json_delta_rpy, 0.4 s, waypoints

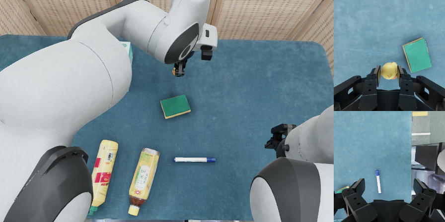R 329 -248 311, -3 -1 -100, -100 -1 3, 85. L 653 -32 141, 1 2 -100, -100 -4 -1, 29. Camera 238 -17 853, 34 1 -94, 9 -100 2

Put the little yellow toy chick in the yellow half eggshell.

{"left": {"position": {"x": -8.0, "y": 167.9, "z": 15.5}, "rotation": {"roll": -1.5, "pitch": 0.7, "yaw": -0.6}, "grip": 0.00}}
